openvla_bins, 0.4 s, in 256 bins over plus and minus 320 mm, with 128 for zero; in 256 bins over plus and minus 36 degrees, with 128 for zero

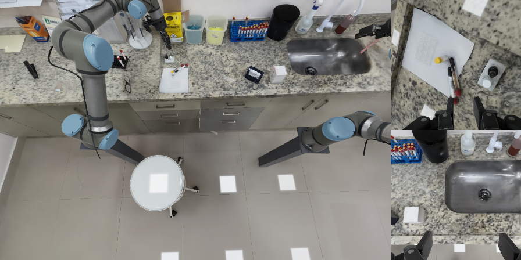R 763 -418 809, 0 -16 99, 100 0 0, 87. L -171 -530 1149, 24 60 76, -42 -64 64, 29. Camera 1039, -1 -32 -95

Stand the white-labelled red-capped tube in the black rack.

128 128 128 128 128 128 255 159 142 150 144 55 147 82
